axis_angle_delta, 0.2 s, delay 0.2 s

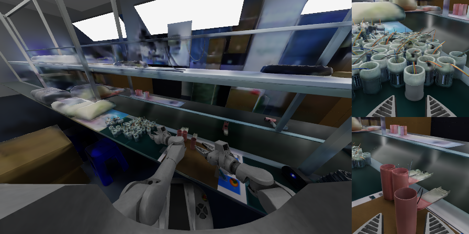R 231 -150 93, 85 41 -34, 44 -90 0, 51. L 418 206 40, 69 64 -34, 68 -73 -1, 36. Base. Camera -237 22 584, 87 -2 -50, -1 -100 1

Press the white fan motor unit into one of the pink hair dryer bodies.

right position: 0.2 0.3 -4.3; rotation: -0.10 0.84 0.53 0.5; gripper: 5.2
left position: 0.1 0.0 0.0; rotation: 0.10 -0.98 -0.16 0.1; gripper: 3.8
base: 0.0 0.0 0.0
